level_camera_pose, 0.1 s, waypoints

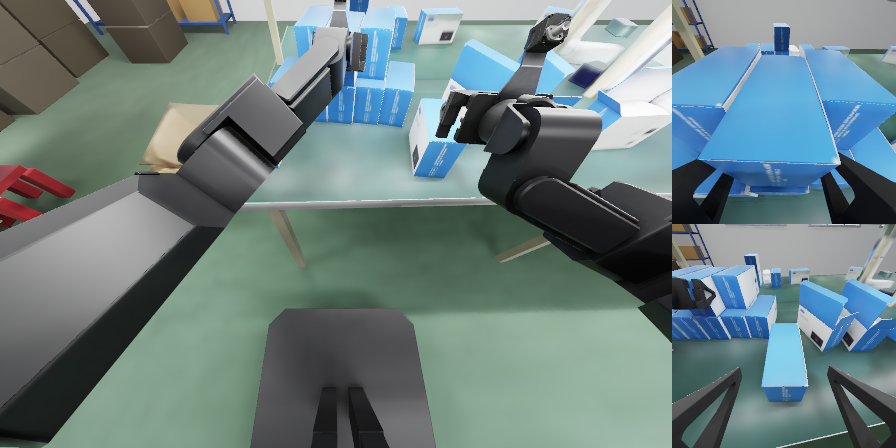R 250 195 350, 10 34 93, 100 0 -10, 99. L 18 210 641, 14 35 93, 99 -1 -15, 82. Base. Camera 382, 0 87 50, 100 0 0
R563549337510534593600500490099 L505553410514535593599499485082 B500500500

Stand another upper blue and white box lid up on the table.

R563548338509535593600500490100 L505551409514537592599499485065
